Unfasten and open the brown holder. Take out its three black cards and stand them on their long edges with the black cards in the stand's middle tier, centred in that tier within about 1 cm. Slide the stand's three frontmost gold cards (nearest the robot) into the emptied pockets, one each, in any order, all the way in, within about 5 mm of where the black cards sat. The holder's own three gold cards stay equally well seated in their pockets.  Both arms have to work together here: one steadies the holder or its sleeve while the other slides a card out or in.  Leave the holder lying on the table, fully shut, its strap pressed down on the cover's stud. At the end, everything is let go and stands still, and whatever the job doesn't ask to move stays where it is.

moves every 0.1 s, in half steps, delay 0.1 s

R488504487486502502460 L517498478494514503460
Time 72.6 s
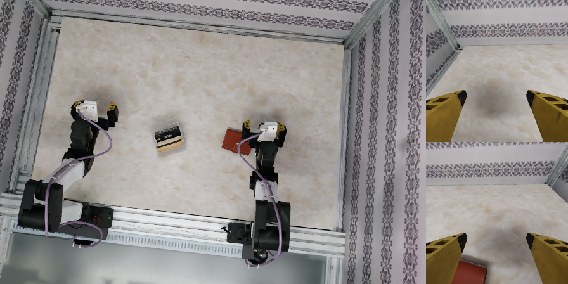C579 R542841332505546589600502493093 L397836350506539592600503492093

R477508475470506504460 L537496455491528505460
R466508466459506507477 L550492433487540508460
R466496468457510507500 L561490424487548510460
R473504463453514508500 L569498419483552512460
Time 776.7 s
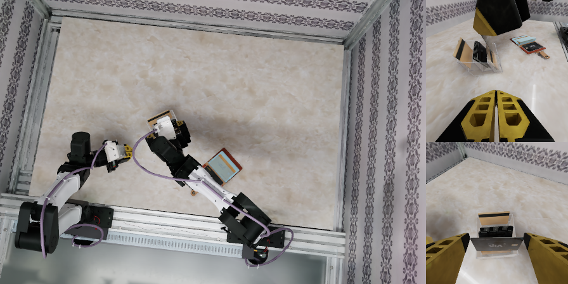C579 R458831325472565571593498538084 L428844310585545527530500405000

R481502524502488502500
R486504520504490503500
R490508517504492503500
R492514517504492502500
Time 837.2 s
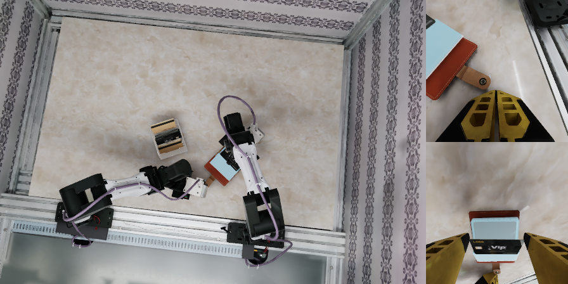C579 R521849309503600500571498430084 L488859278565574483475500403000

R512496515 L500458504
R512496515 L505450505
R512496515 L509446507503500494500
R512496515 L513442510505500491500
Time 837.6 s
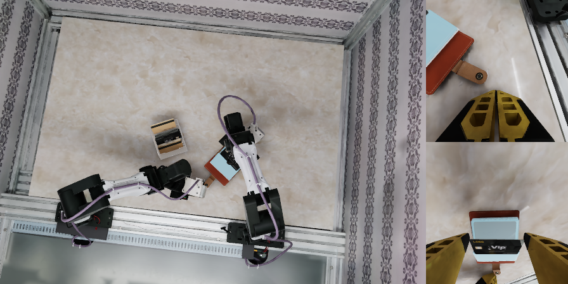C579 R521849309503600500571498430084 L485859277561577482475497403000

R512496515 L520442512507500487500
R512496515 L524442513506500485500
R512498513 L526442513508500483500
R509500509 L528442515508500483500
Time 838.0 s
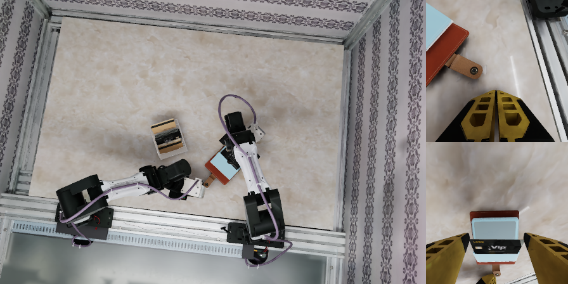C579 R522848310503600501571499430084 L484859277559579482476495403000

R507502505 L528442515508500481500
R504504503 L530442515508500481500
R504502503 L532442514508500481500
R504502503 L536446514508502479500
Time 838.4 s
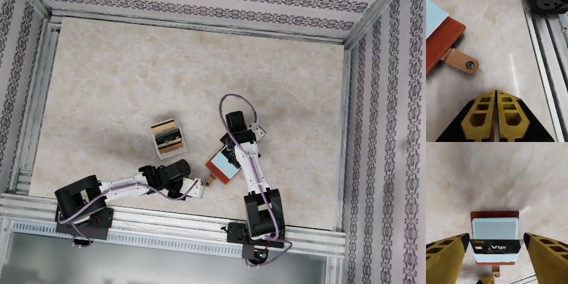C579 R522848311503600501572498431084 L482859277557580482476495403000

R502502504 L536450514508502479500
R502500504 L530464513506502483500
L521478508505502487500
L517488504503502490500
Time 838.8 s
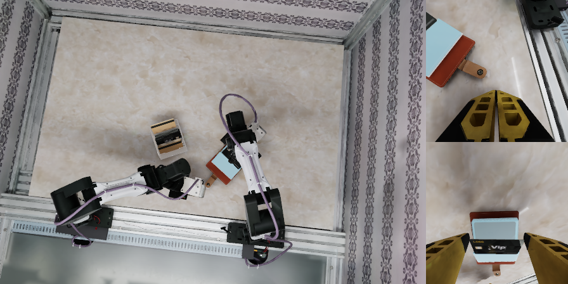C579 R523849311504600501572498431084 L485854278561577483476498403000

L514492502501502492500
L510494501
L504498498
hold
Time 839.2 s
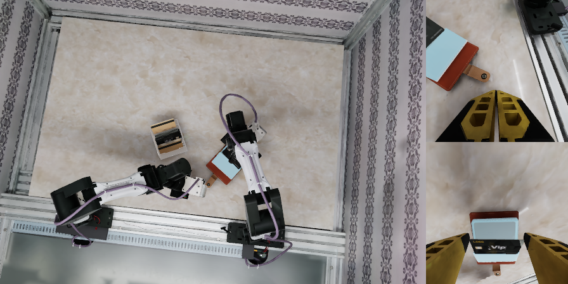C579 R523849311504600501572498431084 L487853278564575484475501403000

hold
hold
L498504498
L498504498
